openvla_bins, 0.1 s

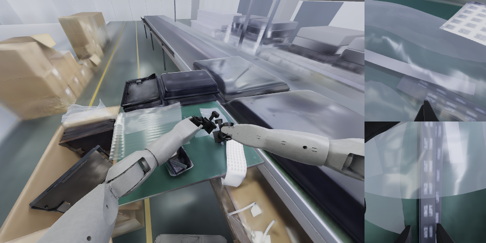R 246 108 792, 12 30 95, 98 -19 -7, 21. L 223 37 852, 71 14 70, 50 61 -62, 0. Base. Camera 659, 0 -70 -72

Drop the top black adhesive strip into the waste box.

129 127 128 128 128 128 59 129 128 128 128 128 128 0 128 128 128
